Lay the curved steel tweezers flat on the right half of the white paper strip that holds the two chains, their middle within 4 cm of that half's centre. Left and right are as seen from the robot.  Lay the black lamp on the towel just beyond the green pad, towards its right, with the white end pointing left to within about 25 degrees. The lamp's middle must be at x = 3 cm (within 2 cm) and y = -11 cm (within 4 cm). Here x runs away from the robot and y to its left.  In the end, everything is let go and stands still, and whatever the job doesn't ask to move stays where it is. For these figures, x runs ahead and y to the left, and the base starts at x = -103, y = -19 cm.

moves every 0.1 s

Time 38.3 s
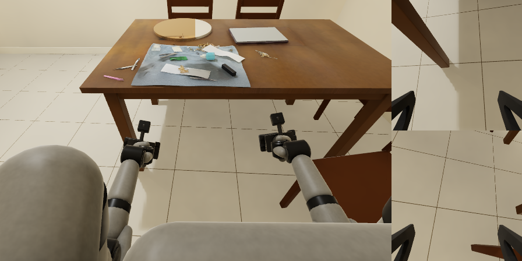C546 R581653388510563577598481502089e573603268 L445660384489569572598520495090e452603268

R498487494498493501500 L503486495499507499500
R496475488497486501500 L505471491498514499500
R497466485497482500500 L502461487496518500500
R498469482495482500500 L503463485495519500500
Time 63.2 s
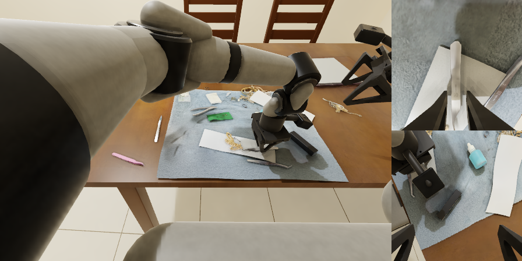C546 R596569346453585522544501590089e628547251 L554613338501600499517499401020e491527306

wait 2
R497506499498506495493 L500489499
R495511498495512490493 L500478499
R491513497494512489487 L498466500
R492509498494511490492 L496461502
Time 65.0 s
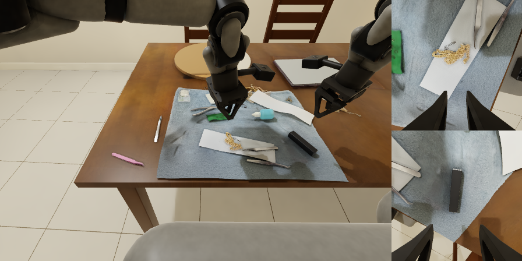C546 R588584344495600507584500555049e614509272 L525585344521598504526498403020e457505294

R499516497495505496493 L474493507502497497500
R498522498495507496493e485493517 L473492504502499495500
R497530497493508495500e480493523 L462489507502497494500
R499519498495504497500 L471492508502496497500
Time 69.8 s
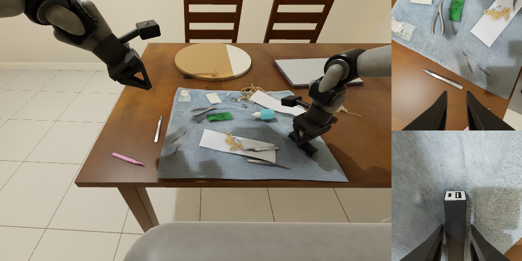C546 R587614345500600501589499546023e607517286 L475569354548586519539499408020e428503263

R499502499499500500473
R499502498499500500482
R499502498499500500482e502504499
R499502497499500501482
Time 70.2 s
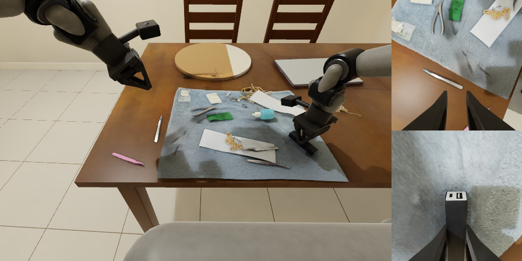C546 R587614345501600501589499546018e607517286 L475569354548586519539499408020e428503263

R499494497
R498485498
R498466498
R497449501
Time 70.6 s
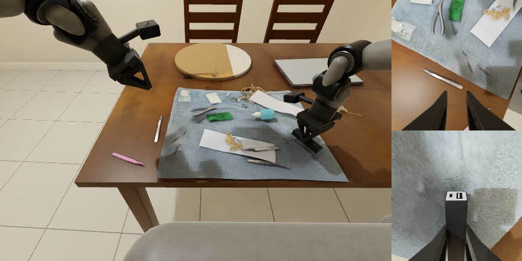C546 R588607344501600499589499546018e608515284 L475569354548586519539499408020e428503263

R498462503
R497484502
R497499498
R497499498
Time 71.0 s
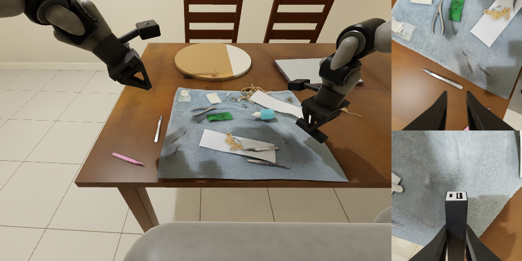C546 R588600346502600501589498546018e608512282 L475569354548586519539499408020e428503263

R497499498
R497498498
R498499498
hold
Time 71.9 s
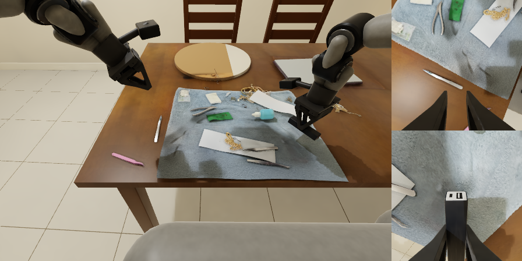C546 R582599348500600499584501555018e604511285 L475569354548586520539499408020e428503263

R484497519501489498490
R479498524501486499490e483504516
R479498522501487500490e486507514
R479499521500487500490
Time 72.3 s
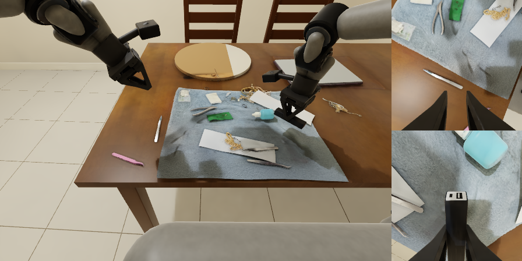C546 R574598356499600500573501568018e598512290 L475569354548586520539499408020e428503263

R480501523500485499490
R480501521501487499490
R479501521501487499490e484508513
R475500525501485499490e483511514
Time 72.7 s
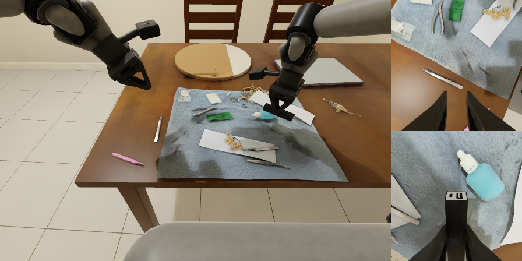C546 R567598365500600500560500580018e591513295 L475569354548586520539499408020e428503263

R479501521501487500490
R479502519500487499490
R476501524500484499490
R478500521501487500490
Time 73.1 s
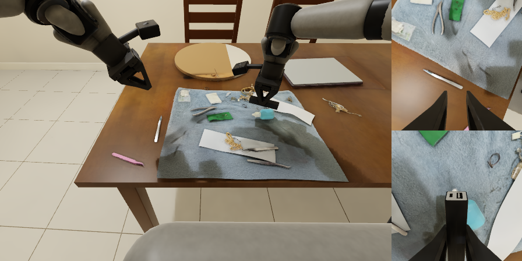C546 R557597374501600501542498591018e587521300 L475569354548586520539499408020e428503263

R480508515500489501490
R492508510499494500490
R485505513501489503490e501554500 Le502522494
R493505511502492501490 Le501521494
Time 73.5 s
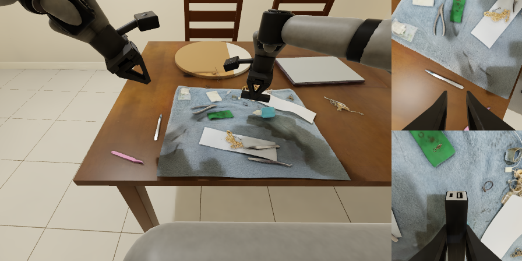C546 R547593376499600502529498596018e583532299 L470563353548585521539500408020e422501260

R495506505501496501490e499523500 L499507498e502515495
R499505501e499514500 L499509496e503509497
R499503502 L502496501
R500502502 L505490502
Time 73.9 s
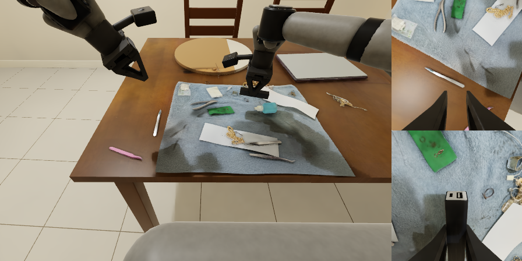C546 R545590379499600501527499596018e581532301 L467561355548586520540500408020e421499262

R500499502 L502497499
R500499502
R500499502
hold
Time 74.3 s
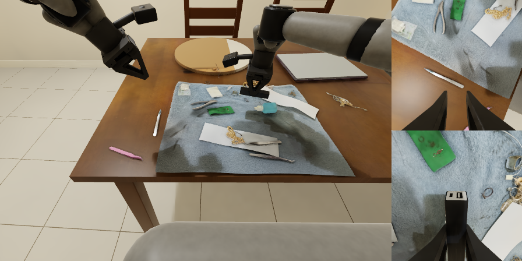C546 R545590379499600502528499596018e581532302 L467560355548586520540500408020e421499262

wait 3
B505502500
B509505500
B513508500
B515510500
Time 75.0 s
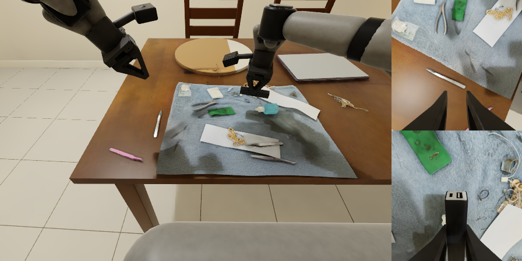C546 R545589380499600502528498596018e581532302 L467560355548586520540499408020e421499262

B515511500
B515511500
B515511500
B516510500
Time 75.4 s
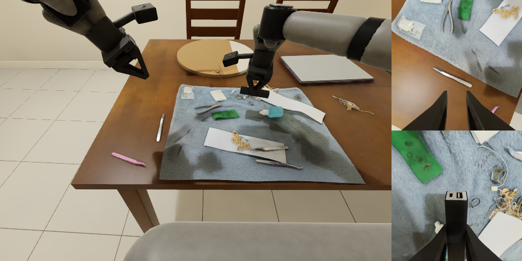C546 R546589380499600502527498596018e583532302 L469560355548586520540499408020e423499262

B516510500
B516510500
B516511500
B515511500
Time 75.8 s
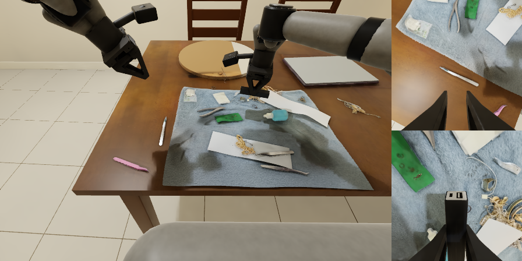C546 R546592383499600502528498596018e582534305 L469562359548586520539499408020e422502266

B515511500
B515511500
B511508500
B508505500
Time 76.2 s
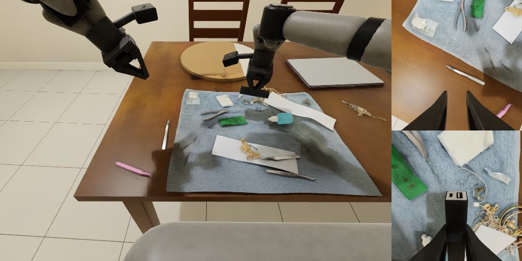C547 R547592379499600502528498596018e583535301 L470563355548586520540499408020e423502261

hold
hold
hold
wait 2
R500512491499495499490
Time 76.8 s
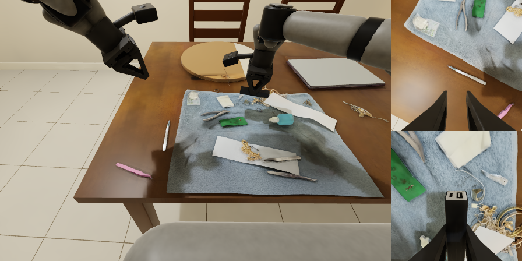C546 R544592380499600502526498597018e581534302 L467562355548586520540499408020e421502262

R501521484499490499490
R501521485499491499490
R504519490499495499490
R502517493500496500490e503492499
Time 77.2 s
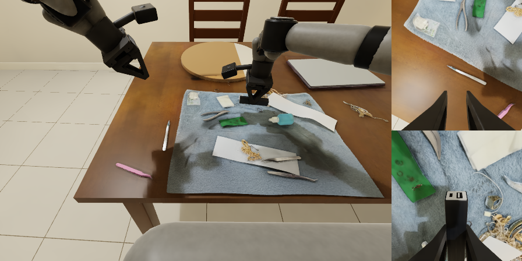C546 R544599375500600501516499599018e585534300 L467562355548586520540499408020e421502262

R501518492499496500490e502490499
R501511495
R500506500
R500508500
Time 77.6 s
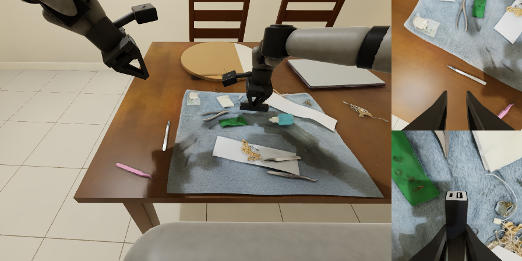C546 R545602374501600501513499599018e585532300 L467562355548586520540499408020e421502262

R499511499e495491502
R499511498e494488503
R501509499
R496506500
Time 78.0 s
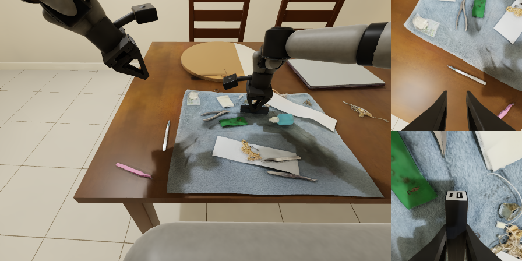C546 R545605374500600501514499599018e584529301 L467562355548586520540499408020e421502262

R498508499
R498507498e495494502
R499507498e494492502
R500504499500499499518
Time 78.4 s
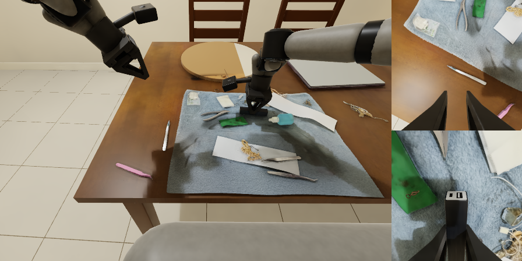C546 R545607374500600501514499599019e583527301 L467562355548586520540499408020e421502262

R499502500500499499518
R498503499500499500517
R498505498
R499504498
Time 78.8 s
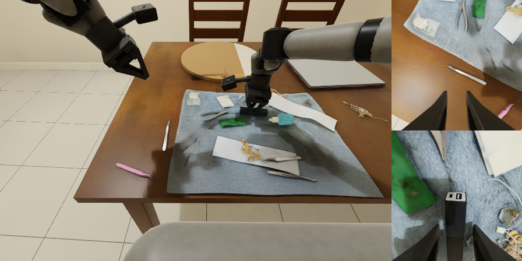C546 R545606374500600501513499599035e583527302 L467562355548586520540499408020e421502262

R500503499
R500502500
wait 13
R500492500
R500482500
R502468497500500501505
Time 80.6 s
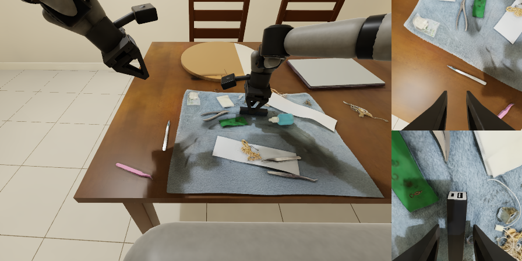C546 R544603374500600501512499599036e583525301 L467562355548586520540499408020e421502262

R504459495499500502505
R509454490500501505517
R512452485501501507515
R516453481500501510525e531481470
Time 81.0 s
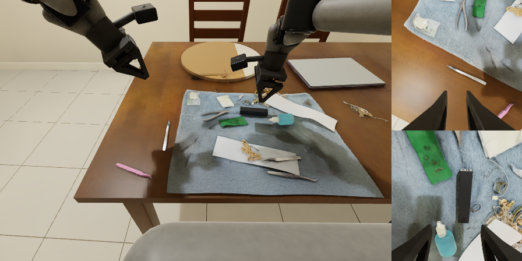C546 R548586369493600502512499599055e590518294 L467562355548586520540499408020e421502262

R518455481501500510518e530485468
R512472488501500506511
R505490495
R500502497
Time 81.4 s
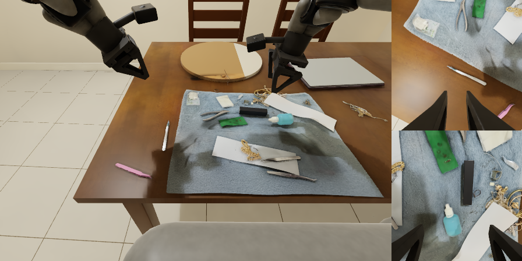C546 R551576367485599505513497599069e597514287 L467562355548586520540499408020e421502262

R500503496
R500502497
R500503497
R500502498
